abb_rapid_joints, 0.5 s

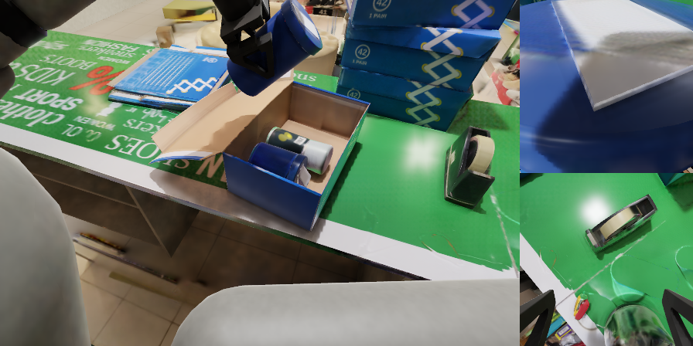R joints -131 89 -103 -93 44 53 -71, 334 -431 289, 36 20 -91, 51 -86 1, 88. L joints -64 48 -36 -121 14 53 -73, 512 39 253, 18 -46 -87, -98 1 -20, 81. Torso joints 709. Base. Camera 63 63 446, 67 -2 -74, -3 -100 0
T_ROB_R: MoveAbsJ [-131.3,89.3,-103.3,-93.3,43.6,53.0,-70.8], vmax, fine, tool0;
T_ROB_R: g_MoveTo 88.3;
T_ROB_L: MoveAbsJ [-64.2,47.9,-35.7,-121.3,14.4,53.0,-73.1], vmax, fine, tool0;
T_ROB_L: g_MoveTo 81.1;
Set_torso [709.3];
Set_base [0.0,0.0,0.0];

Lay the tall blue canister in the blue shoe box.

T_ROB_R: g_MoveTo 90.0;
T_ROB_L: MoveAbsJ [-72.7,34.6,-50.8,-108.9,-4.4,43.0,-78.8], vmax, fine, tool0;
T_ROB_L: g_MoveTo 75.0;
Set_base [0.1,-0.1,0.0];
